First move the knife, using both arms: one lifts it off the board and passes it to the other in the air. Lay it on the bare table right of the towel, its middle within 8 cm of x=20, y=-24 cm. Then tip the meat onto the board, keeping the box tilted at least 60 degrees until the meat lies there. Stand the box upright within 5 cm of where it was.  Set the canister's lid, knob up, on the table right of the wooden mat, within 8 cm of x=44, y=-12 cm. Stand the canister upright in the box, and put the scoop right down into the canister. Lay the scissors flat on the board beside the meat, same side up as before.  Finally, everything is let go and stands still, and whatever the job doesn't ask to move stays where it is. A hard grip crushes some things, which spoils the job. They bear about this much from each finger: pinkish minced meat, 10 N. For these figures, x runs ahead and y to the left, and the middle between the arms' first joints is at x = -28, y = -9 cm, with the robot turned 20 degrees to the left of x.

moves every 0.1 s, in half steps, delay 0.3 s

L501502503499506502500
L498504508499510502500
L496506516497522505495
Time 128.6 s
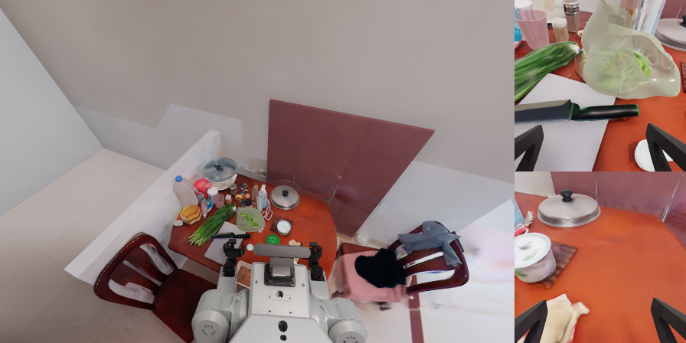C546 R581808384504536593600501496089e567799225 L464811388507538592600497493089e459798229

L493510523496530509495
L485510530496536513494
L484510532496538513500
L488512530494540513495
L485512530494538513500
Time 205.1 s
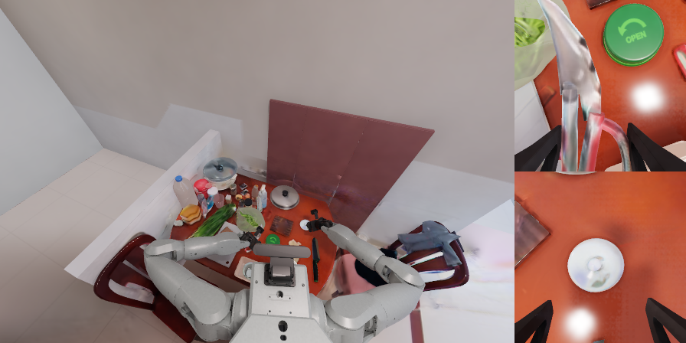C546 R597820425481582554594500533080e661742308 L493811386524590536572508431056e380737333

L425520489e460492431
L422528486
L419532484
L421526492
L422522499
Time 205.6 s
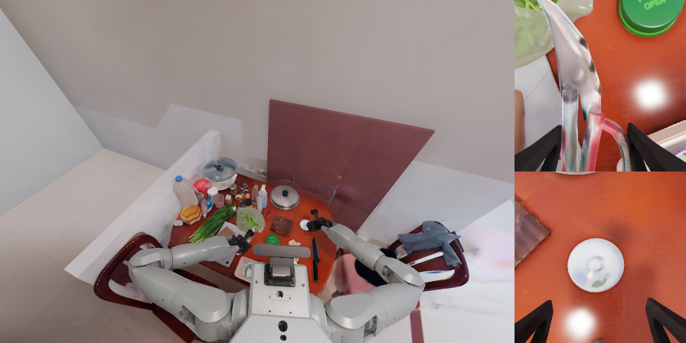C546 R597820425481582554594500533080e661742308 L478814383525590536570509429056e370733320

L425524498
L429528498e482490451
L442540496e490504462
L451556491
L466572483
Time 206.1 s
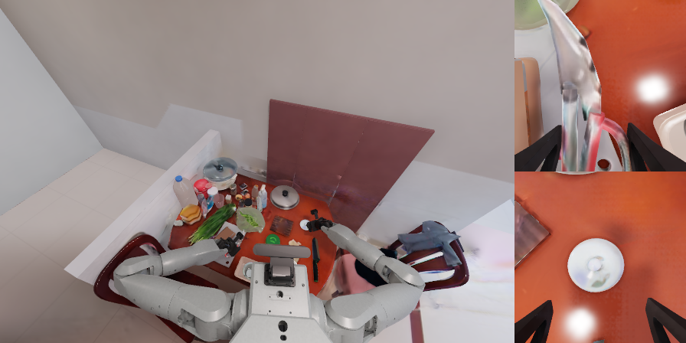C546 R597820425481582554594500533080e661742308 L460820381524590535570509429056e364728308

L478570485
L494546495
L503534499
L509532496
L504530497e507524499
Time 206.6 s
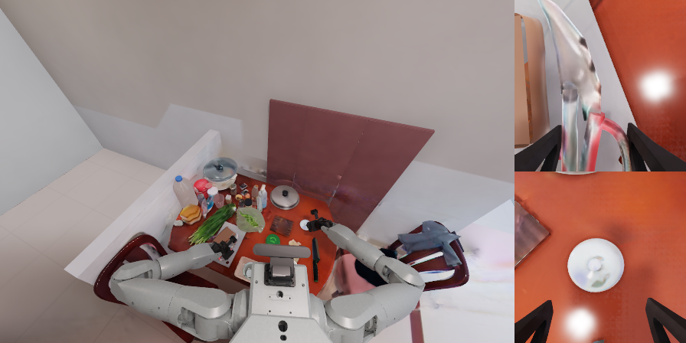C546 R597820425481582554594500533080e661742308 L451832381522591535571509430056e363729304

L502528496e506524496
L501530489
L503528486
L503522490
L503518495
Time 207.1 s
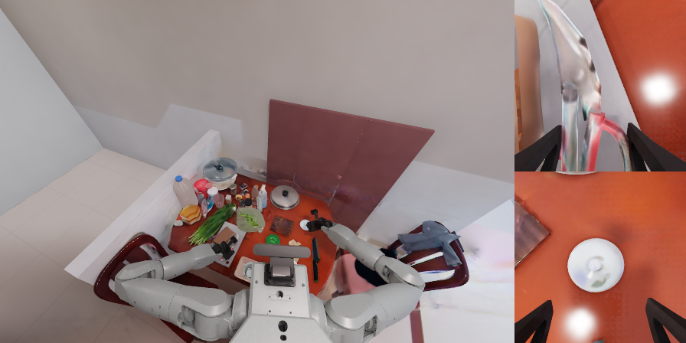C546 R597820425481582554594500533080e661742308 L451838382523590536571510430056e364733305

L504518497
L504514496
L504508496498502499518
L503504495498502499518
L502504496500502500517
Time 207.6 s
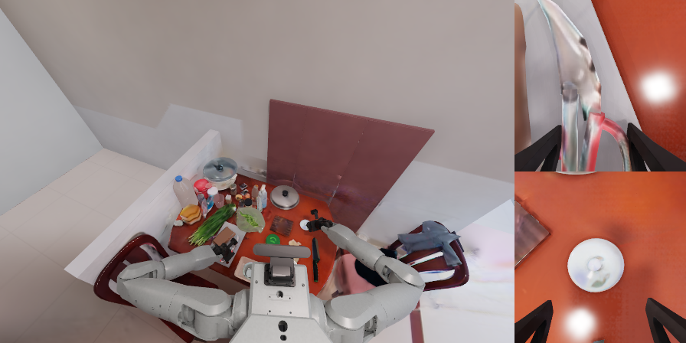C546 R597820425481582554594500533080e661742308 L451841382523590536571509430056e365735305

L502504496
L502504496
L500502496
L502502496
L500502496
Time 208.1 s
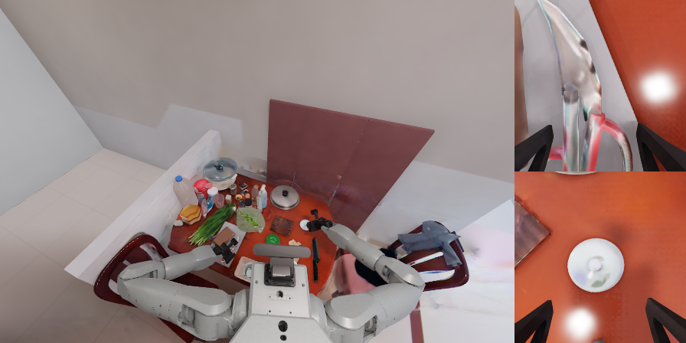C546 R597820425481582554594500533080e661742308 L452842381524590535570509429072e365735305

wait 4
L500484500
L500466500
L501432503
L495408506
L491398513504498502510
L491404509502498501510
L494432504500498500513
L494454504502498501508
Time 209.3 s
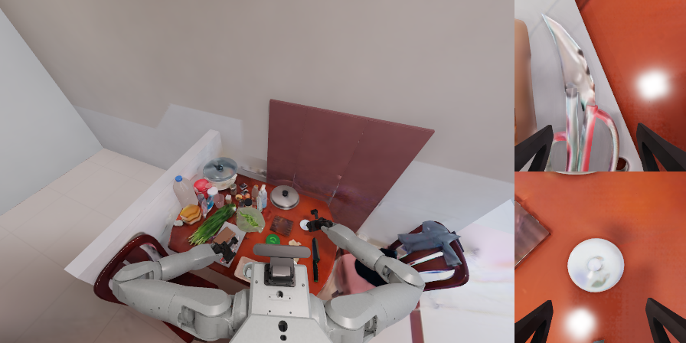C546 R597820425481582554594500533080e661742308 L453828380525591534570508429076e363730303

L496478503502500501505
L496490503
L496494503
L496494504
L496496504
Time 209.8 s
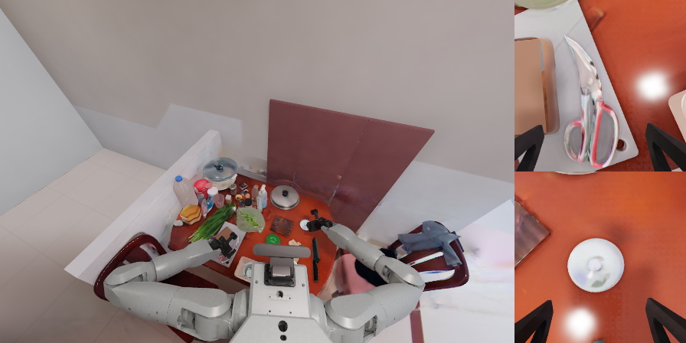C546 R597820425481582554594500533080e661742308 L453818380525590535570508429089e361725300

L496498503
hold
hold
hold
hold
hold
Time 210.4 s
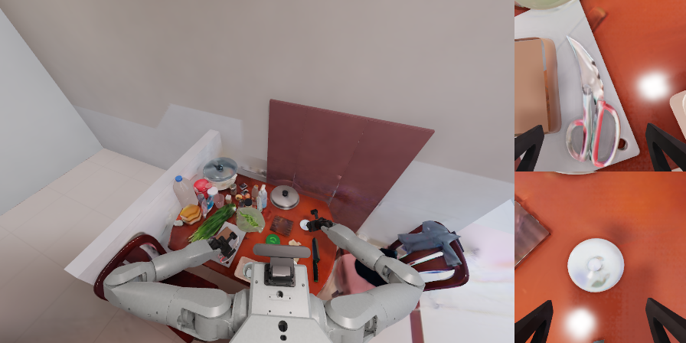C546 R597820425481582554594500533080e661742308 L452818381524590535570508429089e361725300

hold
hold
hold
hold
hold
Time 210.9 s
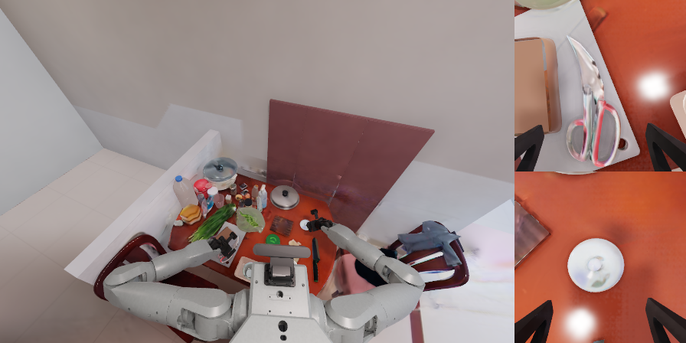C546 R597820425481582554594500533080e661742308 L452818381524590535570508429089e361725300

hold
hold
hold
hold
hold
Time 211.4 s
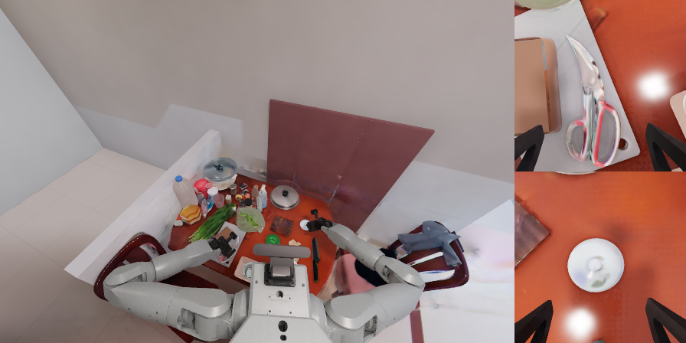C546 R597820425481582554594500533080e661742308 L452818381524590535570508429089e361725300

done
